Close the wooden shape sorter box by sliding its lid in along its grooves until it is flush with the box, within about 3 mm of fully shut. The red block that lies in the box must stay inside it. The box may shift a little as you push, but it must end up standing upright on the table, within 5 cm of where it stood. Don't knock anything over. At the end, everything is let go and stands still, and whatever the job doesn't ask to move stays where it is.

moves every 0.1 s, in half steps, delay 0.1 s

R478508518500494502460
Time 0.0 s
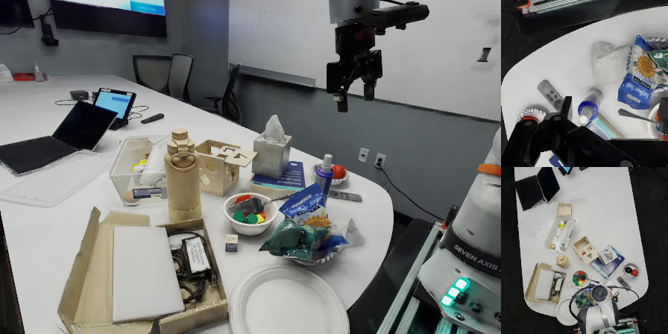C526 R562530396526596498419521445087e633449318

R454514536498486506460
R435520555498480508460
R444516547496482506460
R439516551496482506460
R433514559496480506460
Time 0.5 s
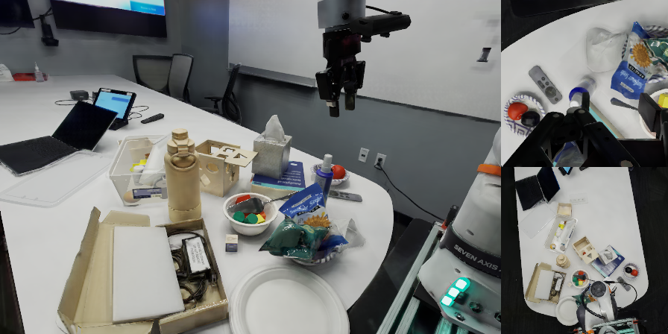C526 R556533401523597499422518440049e629447323

R425516567496476508460
R443510553496482506467
R441514557496480506476
R435516561498478508487
R427520567498476508500
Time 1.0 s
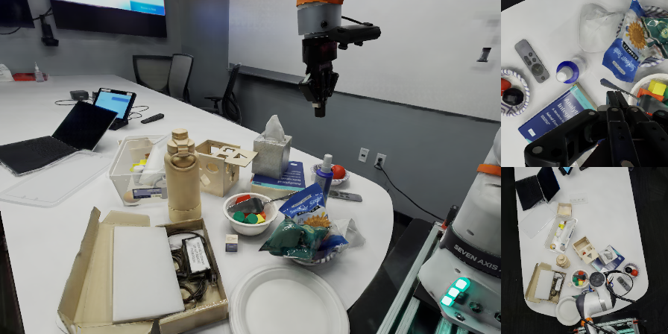C526 R545537409519598500429513431002e621443332

R443514553498482506500
R441518555498480506500
R437520561498478506500
R427524567498476508500
R445518555498482506500
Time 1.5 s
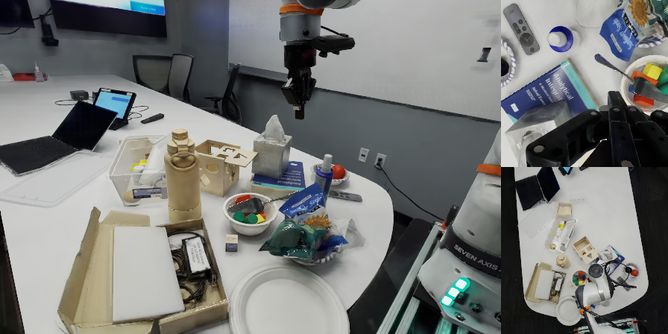C526 R534542417514599501437509423000e613442341

R441524557498480506500
R437528559498478508500
R427532565498476510500
R443524551498482508500
R443532551498482508500
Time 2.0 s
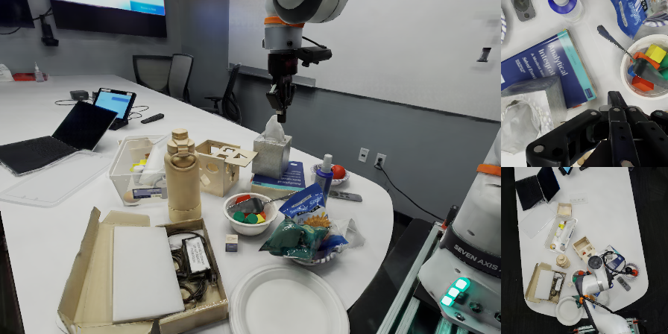C526 R525548426510600501446506416000e605443350

R439538551498480510500
R435542553496478510500
R444536543496482508500
R454538534496484508500
R462536528496486508500
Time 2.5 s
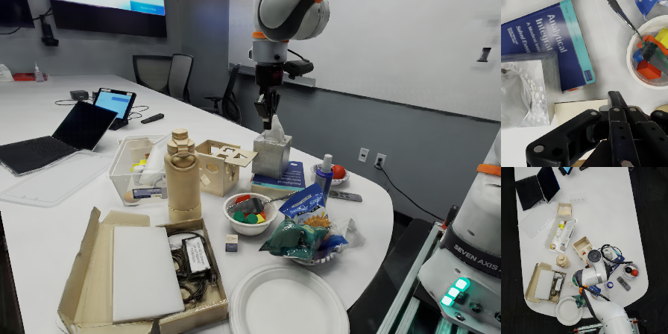C526 R516555433506600501455504411000e597445359

R468532522498486508500
R474528520498488508500
R476522518498490508500
R480516516498492508500
R480514516498494508500
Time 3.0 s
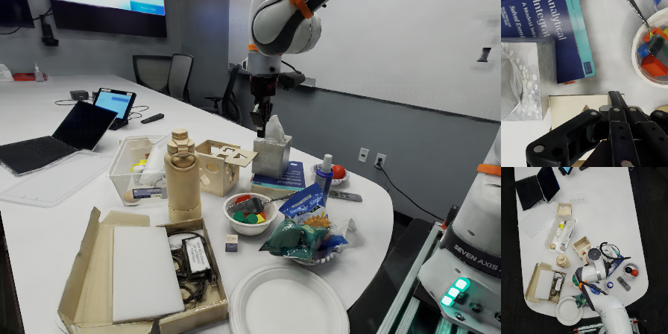C526 R513562436504600501461502408000e593447363

R482512516498494506500
R482512516498494506500
R482512516498494506500
R484506514498494506500
R488502512498496506500
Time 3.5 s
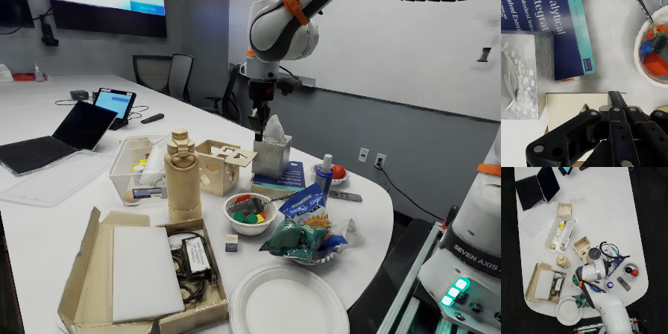C526 R511566436502600500464501407000e591448365

R490496512
R490494512
R490494512
R490494512
R492496510
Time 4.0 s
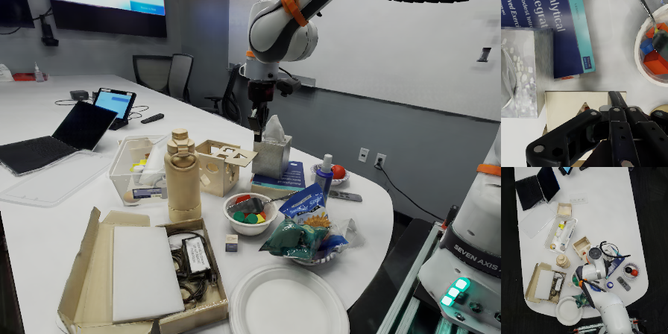C526 R511566437501600500465500406000e591448365

R496498506
R498500504
hold
hold
hold
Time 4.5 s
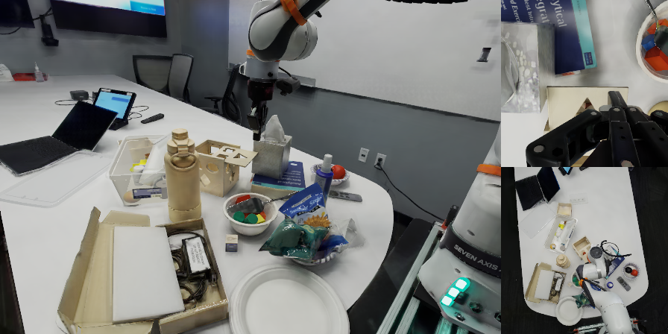C526 R510565438500600500465500406000e590448366

hold
R502530500
R506560500
R506558498
R510574496
R510580496
R510562496
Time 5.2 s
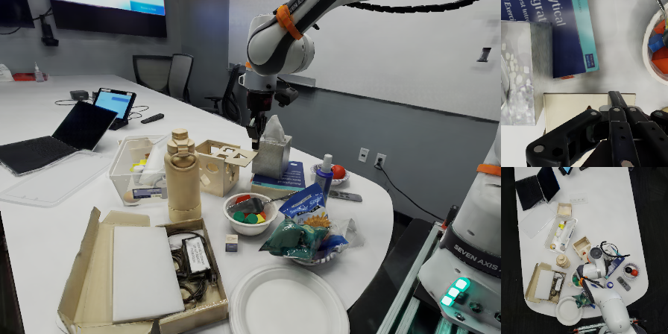C526 R509574439499600499465499406000e587450369

R510558494
R510552496
R506542496
R504536498
R496524500
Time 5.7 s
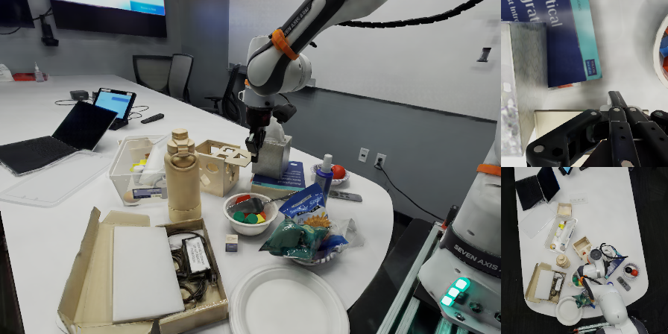C526 R509585439499600499465498406000e584453374

R488514504
R474506508
R460502512
R452502515
R448502515
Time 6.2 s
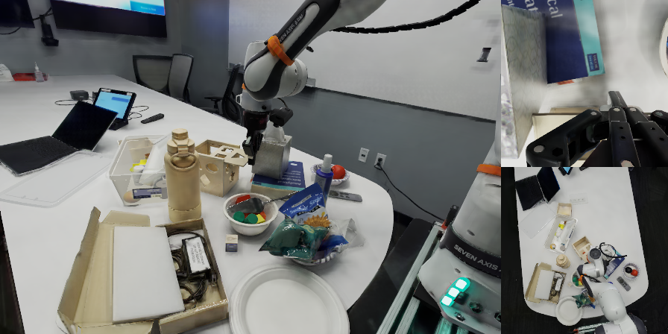C526 R506587440498600499465499406000e581455376

R448502515
R450502513500502494500
R462502508500502494500
R466500506502502494500
R472500504502502494500
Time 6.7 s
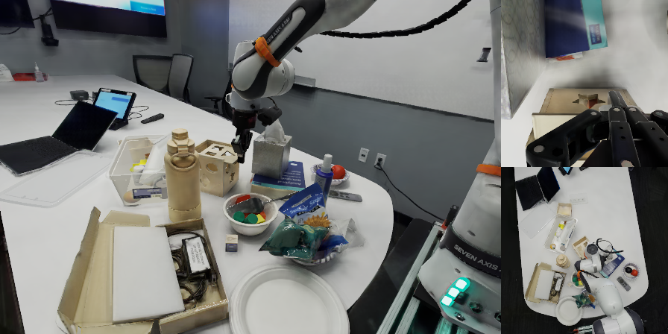C526 R498588444497600499466498406000e577459379

R474498502502504492500
R478498502500504492500
R484498500502504492500
R484498502502502494500
R484498502502502494500
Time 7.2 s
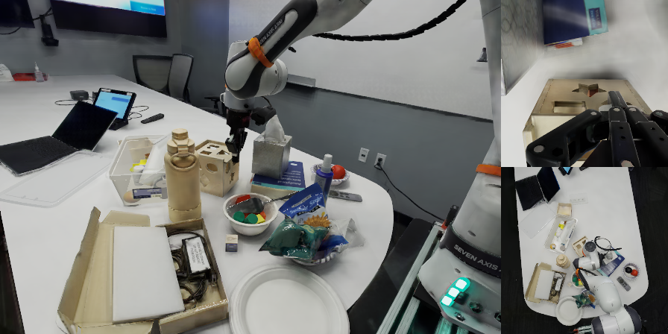C526 R494588445497600499466498406000e575461380

R484498502502502492500
R488498500502502492500
R492498498502502492500
R496498496502504494500
R498496496502504494500
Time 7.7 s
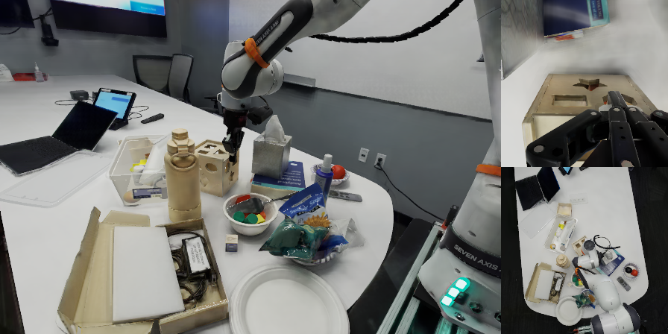C526 R491588446497600499467498406000e573463381

R500496494502504494500
R500496494502502494500
R500496494500502494500
R500498494
hold
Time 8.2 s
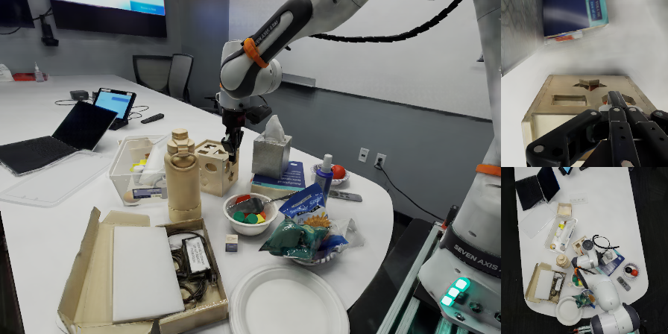C526 R491588446499600500466500406000e573463381

hold
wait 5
R512496496
R524492492
R534466488500500500517
R546440484500500500517
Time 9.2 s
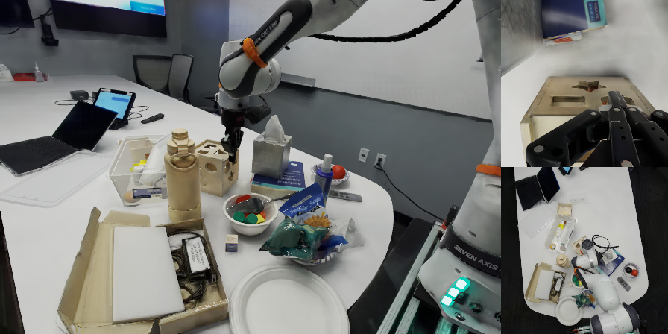C526 R492588445500600499465500406001e573462381

R548398479500500500540
R546368478500498502540
R540356476500498502540
R534356476500496502540
R528402478500496502540
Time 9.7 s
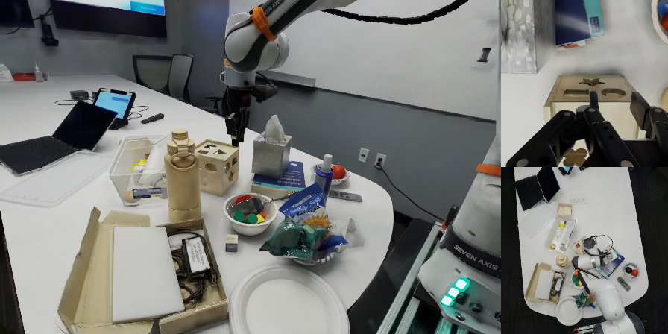C526 R496570445501600500464501407043e579456376

R520448480498496504538
R514484484498496504529
R514504486496496502520
R512508486496496502510
R510504488
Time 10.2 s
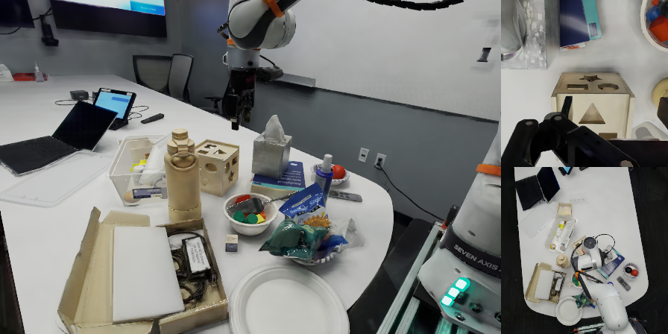C526 R498560444502600501464502407086e584452371

R508500490
R504496492
R502494494
R498494496
R498498498
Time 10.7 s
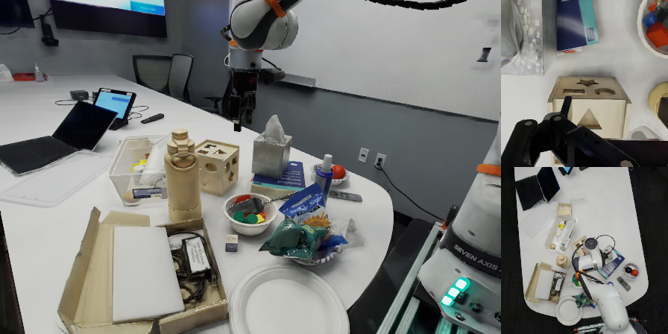C526 R499560443501600499465500406087e585452371

R496500502
R496502502
R498502504
R498502502
hold
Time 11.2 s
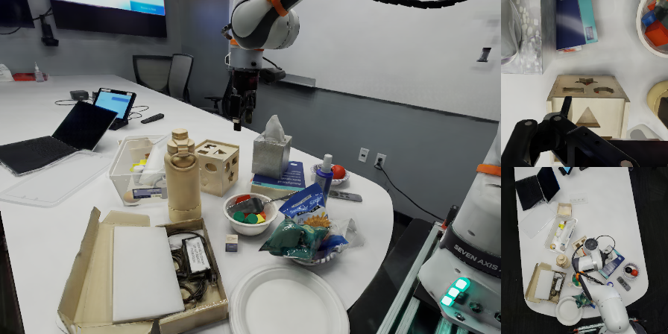C526 R499560442500600500466500406087e585451370

hold
hold
hold
hold
hold
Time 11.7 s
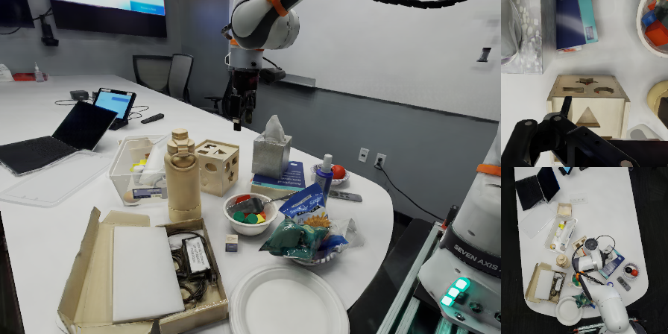C526 R499560442500600500466500406087e585451370

hold
hold
hold
hold
hold
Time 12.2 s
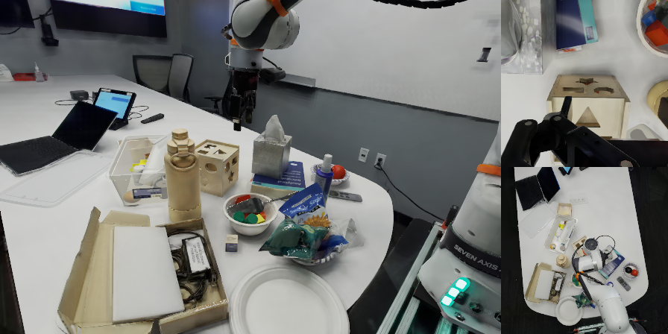C526 R499560442500600500466500406087e585451370

done
